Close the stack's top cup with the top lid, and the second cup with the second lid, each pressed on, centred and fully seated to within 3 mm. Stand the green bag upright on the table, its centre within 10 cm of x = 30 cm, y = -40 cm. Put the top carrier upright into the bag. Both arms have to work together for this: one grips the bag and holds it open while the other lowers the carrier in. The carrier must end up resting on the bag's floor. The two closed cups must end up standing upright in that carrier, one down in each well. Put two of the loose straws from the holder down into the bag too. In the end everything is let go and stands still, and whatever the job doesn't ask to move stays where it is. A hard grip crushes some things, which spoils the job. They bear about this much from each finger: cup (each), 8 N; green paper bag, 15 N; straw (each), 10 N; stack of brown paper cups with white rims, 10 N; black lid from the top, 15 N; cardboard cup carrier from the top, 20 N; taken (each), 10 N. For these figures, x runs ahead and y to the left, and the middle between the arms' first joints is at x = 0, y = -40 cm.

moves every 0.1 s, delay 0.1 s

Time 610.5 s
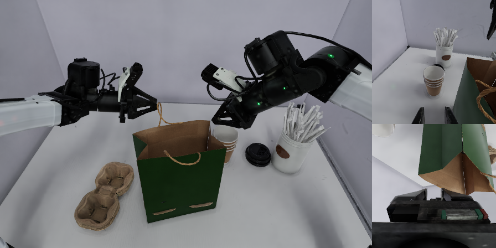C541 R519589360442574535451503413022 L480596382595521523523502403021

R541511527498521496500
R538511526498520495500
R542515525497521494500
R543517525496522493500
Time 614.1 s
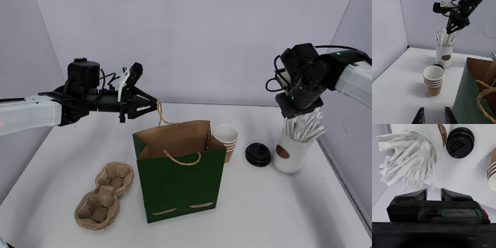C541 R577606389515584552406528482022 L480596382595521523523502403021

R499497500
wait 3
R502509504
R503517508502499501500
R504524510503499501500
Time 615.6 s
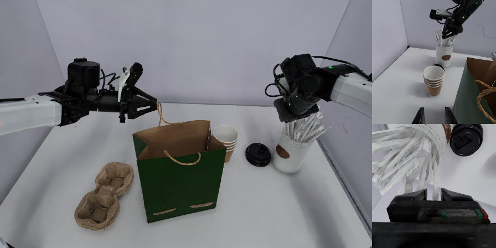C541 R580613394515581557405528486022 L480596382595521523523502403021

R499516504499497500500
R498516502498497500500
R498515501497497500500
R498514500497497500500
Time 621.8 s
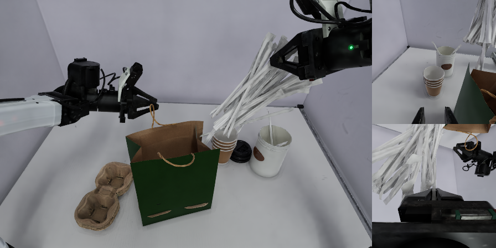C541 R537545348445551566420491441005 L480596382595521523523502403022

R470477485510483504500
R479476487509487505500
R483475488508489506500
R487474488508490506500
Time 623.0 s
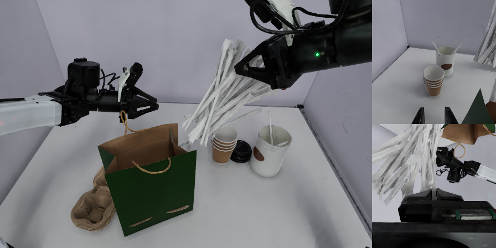C541 R521548344432552552438498421005 L480596382595521523523502403022

R497474490505496508500
R501473490505497508500
R503472491506498508500
R503472492506498508500
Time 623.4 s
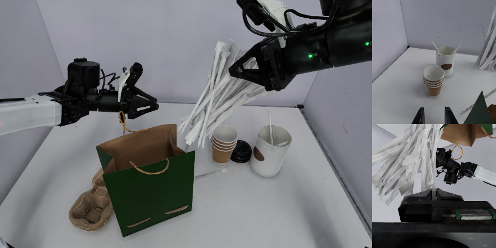C541 R519548344431553550441498420005 L480596382595521523523502403022

R503472492506499508500
R504473493505499508500
R504478495504500507500
R505486498503500504500
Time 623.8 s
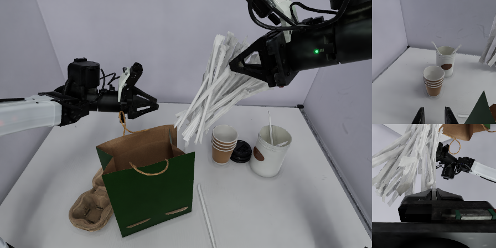C541 R519544342428548550442497418005 L480596382595521523523502403022

R505493499
R505496499
R505497499
R504498499
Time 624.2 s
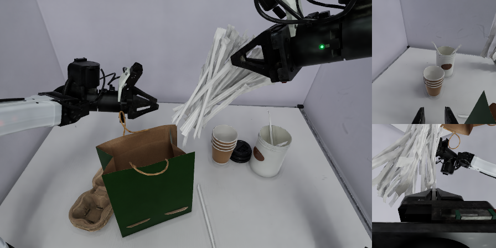C541 R519542342426545550443497418005 L480596382595521523523502403022

R502500500
R500503502
R499504503
R499504502
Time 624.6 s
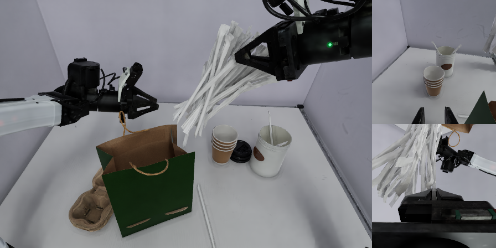C541 R520540341426544551443497418005 L480596382595521523523502403022

R499504502
R499504502
R499504502
R499504502
R499504502
R499504502
R499504501
R498503501
R510506502499501499500
R522509504498502500500
R532512505497503500500
R541505503498504503500
R542503501499504504500
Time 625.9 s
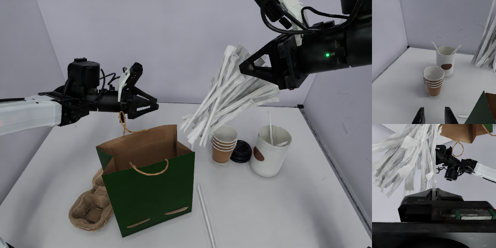C541 R525547344429549551440496420005 L480596382595521523523502403022

R538510500498504504500
R533524503496505501500
R527533506494507500500
R517526505495505500500
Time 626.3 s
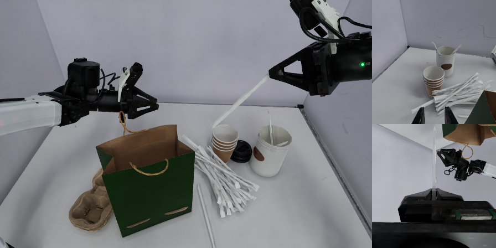C541 R538551345432549555435493425005 L480596382595521523523502403022

R515524505495505500500
R515520505496506501500
R517524504495507501500
R513517502496505501500
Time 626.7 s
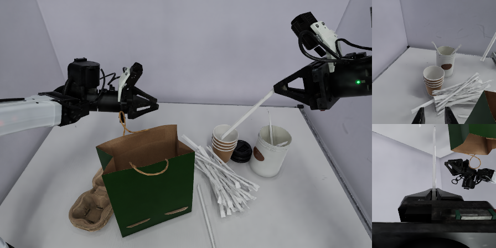C541 R543559347436553556430492429005 L480596382595521523523502403022

R511512502496505502500
R509510502497504502500
R510514502496504501500
R510514501496504501500
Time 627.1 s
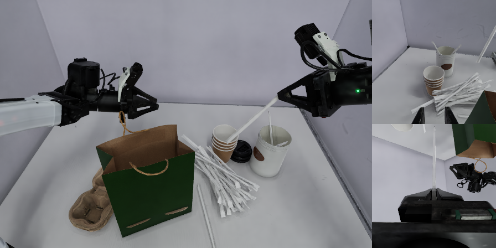C541 R546564347439554558428491432005 L480596382595521523523502403022

R509510501496504501500
R507509500496504501500
R507510500496503501500
R508512500496503501500
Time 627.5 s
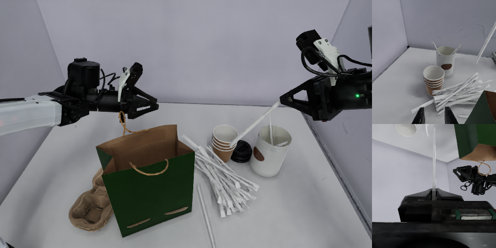C541 R548566348440555558426490434005 L480596382595521523523502403022

R508510500496503501500
R505506499497503501500
R503503499498502502500
R502503499498502501500
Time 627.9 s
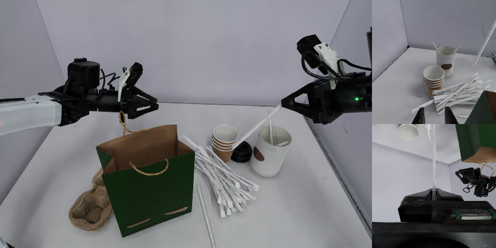C541 R550568349442556559425489435005 L480596382595521523523502403022

R502504498
R502503498497501501500
R502503498
R502503498
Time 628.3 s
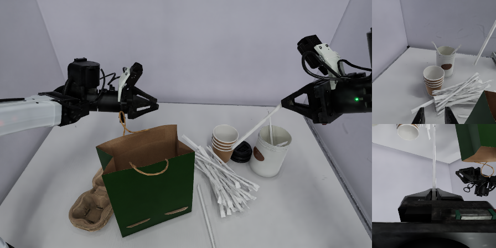C541 R550568349441556559424488436005 L480596382595521523523502403022

R502503499
R502503499
R501503499
R500503499
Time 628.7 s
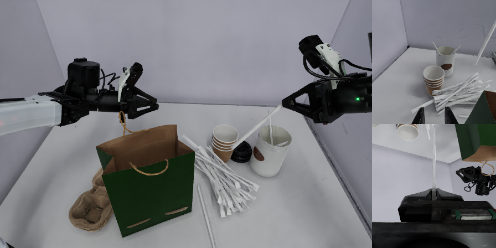C541 R550568349441556559424487437005 L480596382595521523523502403022

R500503498
R500503499
R500502499
hold
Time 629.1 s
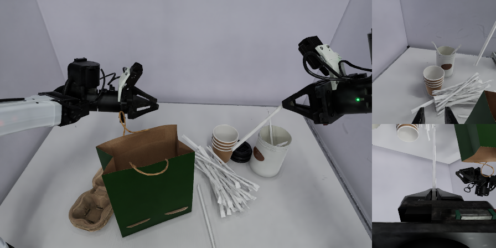C541 R550569348441556558424487437005 L480596382595521523523502403022

hold
hold
hold
R500480500
R500460500
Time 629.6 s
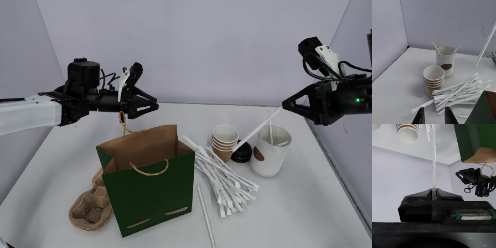C541 R550569348442557558424486437005 L480596382595521523523502403022

R495440499502498501500
R490433498504495501500
R480450493507489498500
R471467490509483496500
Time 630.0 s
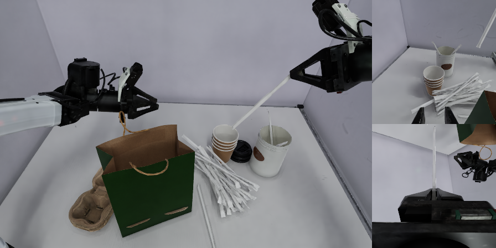C541 R549550350439551561425487435005 L480596382595521523523502403022

R463484488511478494500
R460488489515477495500
R456487490517477497500
R451483489519477499500
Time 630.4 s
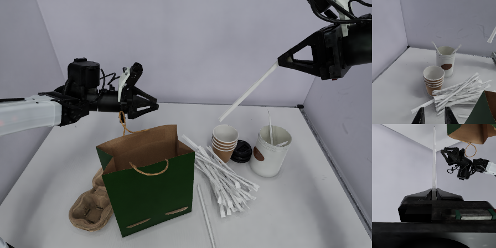C541 R539544346431550553437495422005 L480596382595521523523502403022

R456484494516481501500
R454488495512486502500
R453488493508490504500
R451487488507492506500
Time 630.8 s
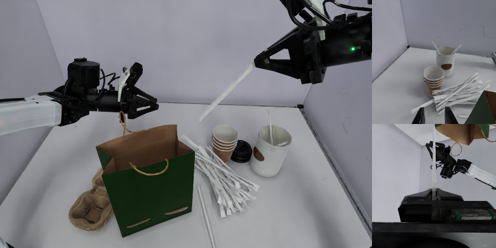C541 R527544343423547544453504412005 L480596382595521523523502403022

R461486493506496506500
R469486497504501507500
R474487499501505507500
R475488498500505507500
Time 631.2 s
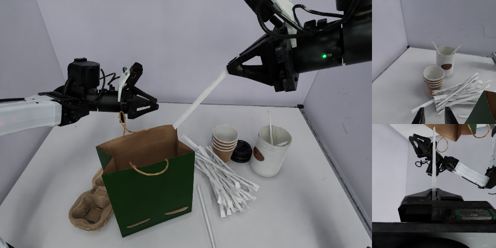C541 R516544338419545538460504408005 L480596382595521523523502403022

R477489499499505507500
R481489501500506507500
R485487502501506506500
R486486501501505506500
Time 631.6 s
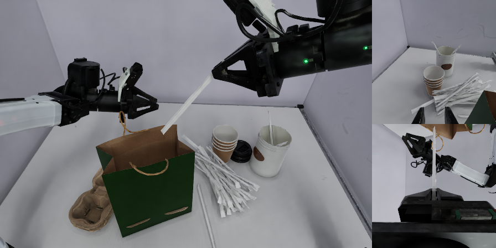C541 R510545336419545538458501409005 L480596382595521523523502403022

R486487502501504506500
R486489502501504505500
R486490500501504505500
R488488501501503505500
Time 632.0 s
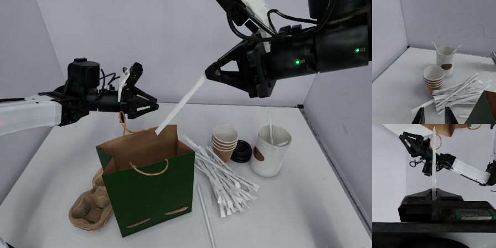C541 R507545335419544539456499410005 L480596382595521523523502403022

R492488502502503505500
R495487504502503505500
R496488503503503505500
R496488503503502505500
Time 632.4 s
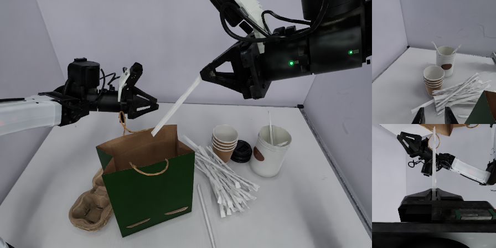C541 R506545335419544539456497410005 L480596382595521523523502403022

R496488503503502504500
R497490502503501504500
R497493501502501503500
R498495501
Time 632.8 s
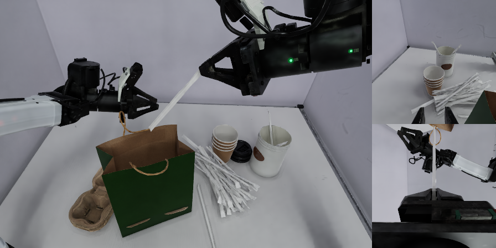C541 R505543335419541541454498411005 L480596382595521523523502403022

R499498500
hold
R500502499
R501502499
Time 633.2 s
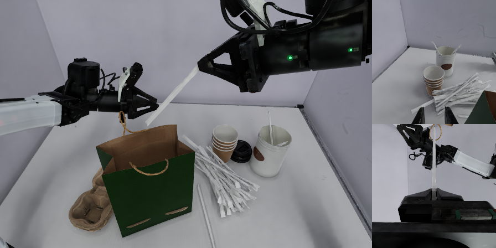C541 R505542335418539542454498411005 L480596382595521523523502403022

R500502499
R501502500
R501502500
R500502500
R501502500
R501502500
R500502499
R500502500
R500502500
hold
R500502500
R500502500
hold
R494515503499497494500
R487529506499494490500
R481540508498491486500
R476548510499489484500
R476550512499489484500
R479546511499489485500
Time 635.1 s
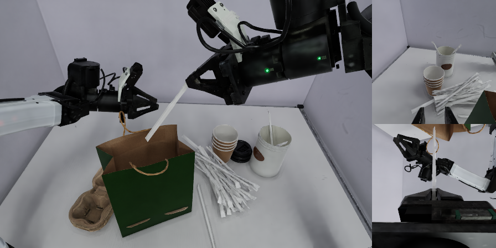C541 R499552337420549535460501408005 L480596382595521523523502403022

R480543510499490487500
R479544511499491487500
R481536510500492490500
R482535511501493491500
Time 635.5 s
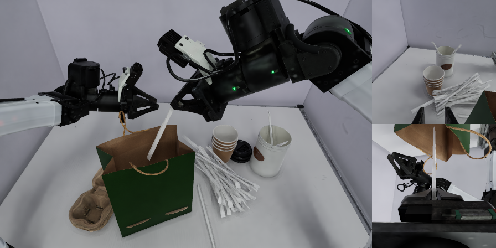C541 R493566340426561528467503406005 L480596382595521523523502403022

R482533512501493492500
R484528512501494493500
R483534514500492493500
R482536515500491494500
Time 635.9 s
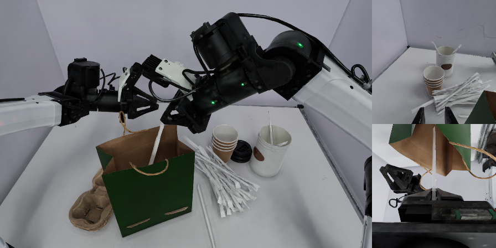C541 R487578342431568524473506404005 L480596382595521523523502403022

R488523512501492497500
R488524512501491497500
R486529512501489497500
R484537513500489496500
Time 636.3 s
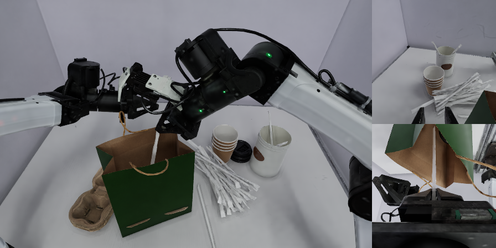C541 R484586345434572519479506402005 L480596382595521523523502403022

R484540513499490495500
R488531510500492496500
R489523507500494497500
R491515506500495499500
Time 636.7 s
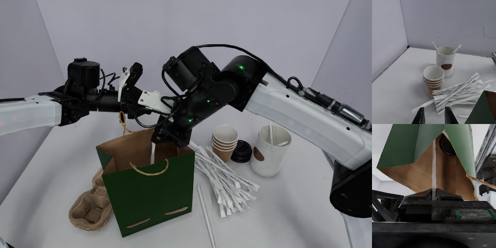C541 R481597348437577513486506401005 L480596382595521523523502403022

R491513506500497499500
R492509505
R493507506
R493504505500498501500
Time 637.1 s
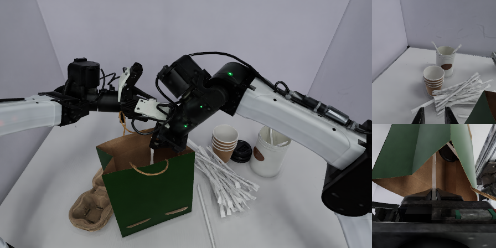C541 R480602348440579511488505401005 L480596382595521523523502403022

R493504505
R492506505500498500500
R492507505
R493505505
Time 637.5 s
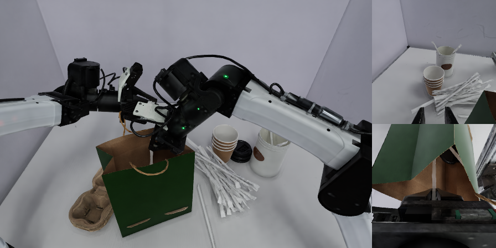C541 R479605349441580511488505401005 L480596382595521523523502403022

R495502503
R496499503
R496500503
R496500503
R496500503
R497500502
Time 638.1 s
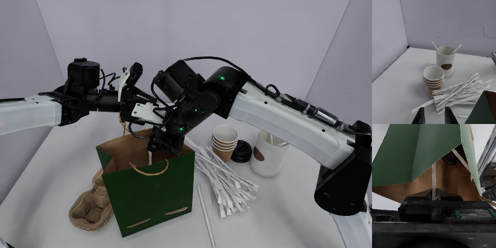C541 R478606349441580511488505401005 L480596382595521523523502403022

R497500502
R498499502
R499498502
R500497502
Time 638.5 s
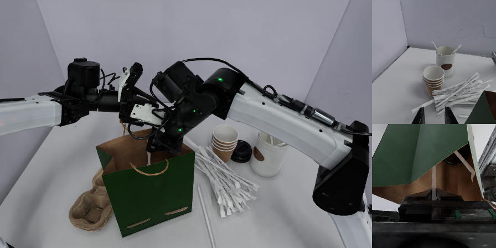C541 R477607349440580510490505401005 L480596382595521523523502403022

R500496501
R501496501
R501497500
R501497500
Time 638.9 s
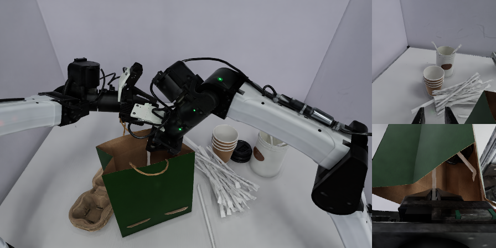C541 R477606350440579510490505401005 L480596382595521523523502403022

R501497500
R501497500
R501498500
R501498500
hold
hold
R501498499
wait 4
R500498499500500499520
R500499499500500499520
R501499499500500499514
R501507499
